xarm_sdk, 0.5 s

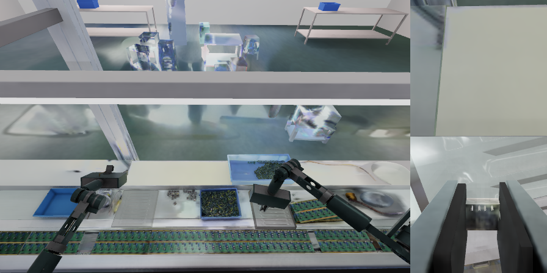R 465 -288 63, -1 0 -100, -24 -97 0, 12. L 606 416 152, 75 2 -66, 0 -100 -3, 80. Base. Camera 106 -2 893, 71 -2 -70, -1 -100 1
right.set_servo_cartesian([464.7, -287.7, 62.9, -179.9, 0.5, -14.0])
right.set_gripper_position(122)
left.set_servo_cartesian([606.4, 415.9, 151.9, -177.2, -48.8, -2.2])
left.set_gripper_position(847)
base.move(0.0, 0.0, 0.0)

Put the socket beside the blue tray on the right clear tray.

right.set_servo_cartesian([469.8, -287.7, 53.2, -179.8, 0.2, -14.3])
right.set_gripper_position(0)
